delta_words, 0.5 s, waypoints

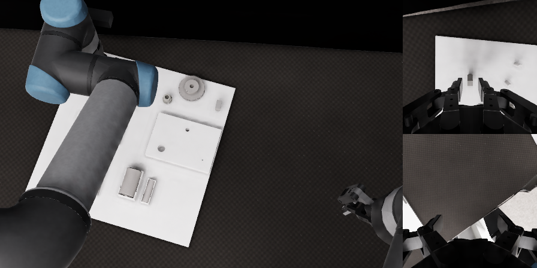R 270 801 80, 1 100 -1, 75 -1 -66, 85. L -241 1058 458, 0 100 0, 98 0 -19, 26. Camera 1111, 0 96 28, 100 0 0

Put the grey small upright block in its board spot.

L left 1 down 12 near 1 open 1
